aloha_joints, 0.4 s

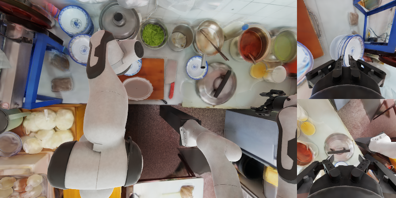R joints -22 -44 -14 -148 -10 104 51, 255 -508 350, -1 0 -100, -82 57 1, 85. L joints -42 10 35 -135 51 131 99, 511 362 160, 11 66 -74, 14 73 67, 18. Camera 318 185 969, -9 -14 -99, 2 -99 14
[-0.729, 0.176, 0.608, -2.349, 0.897, 2.288, 1.724, 0.21, -0.377, -0.765, -0.238, -2.582, -0.171, 1.822, 0.891, 1.00]

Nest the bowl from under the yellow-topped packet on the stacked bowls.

[-0.771, 0.098, 0.579, -2.352, 0.878, 2.213, 1.736, 0.21, -0.377, -0.765, -0.238, -2.582, -0.171, 1.822, 0.891, 1.00]
